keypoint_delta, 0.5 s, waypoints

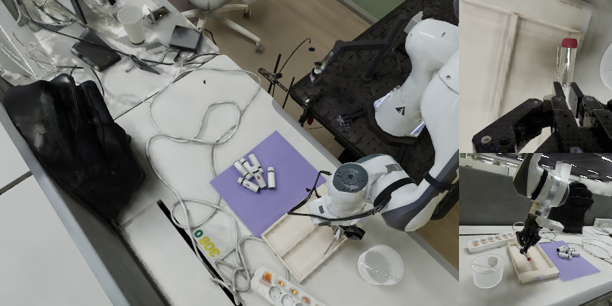R 336 957 203, 22 97 -13, 76 -25 -60, 13. Camera 1041, 1 90 44, 100 -1 0

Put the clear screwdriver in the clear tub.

R511402467582475508548479513
